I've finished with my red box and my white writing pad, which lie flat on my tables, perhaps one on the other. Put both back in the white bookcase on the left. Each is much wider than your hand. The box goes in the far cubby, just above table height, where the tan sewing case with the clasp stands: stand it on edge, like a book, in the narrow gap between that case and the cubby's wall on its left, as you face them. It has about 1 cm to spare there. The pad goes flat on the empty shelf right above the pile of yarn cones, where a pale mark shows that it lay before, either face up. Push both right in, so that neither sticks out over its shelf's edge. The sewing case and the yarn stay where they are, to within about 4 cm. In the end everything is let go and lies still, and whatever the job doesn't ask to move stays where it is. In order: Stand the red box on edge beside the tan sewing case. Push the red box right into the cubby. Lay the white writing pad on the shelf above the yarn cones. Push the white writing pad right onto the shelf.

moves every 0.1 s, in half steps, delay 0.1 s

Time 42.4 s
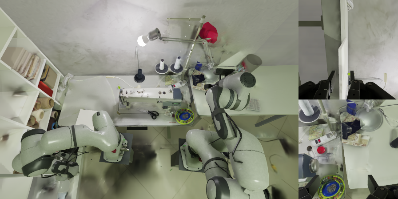C563 R606706380504589545600500491088e578657233 L354799331514499599500400499030e364682275

L501500512
L503500514
L503500516
L499500510
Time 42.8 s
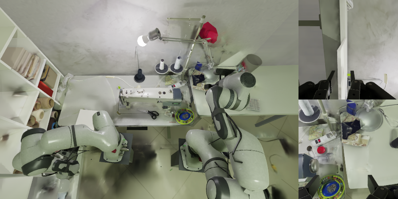C563 R606706380504589545600500491088e578657233 L354799334514499599500400499031e364681276

L500500502498500500469
L500500498498500500469
L500500498500500500472
L500500500500500500483
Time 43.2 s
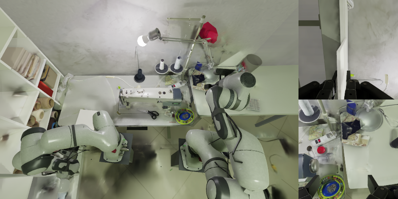C563 R606706380504589545600500491088e578657233 L354799335514500599500400500013e364681277

L500500500500500500492
L500500500500500500493
L500500500500500500493
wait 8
L500482500
L498466502
L495438510496502502493
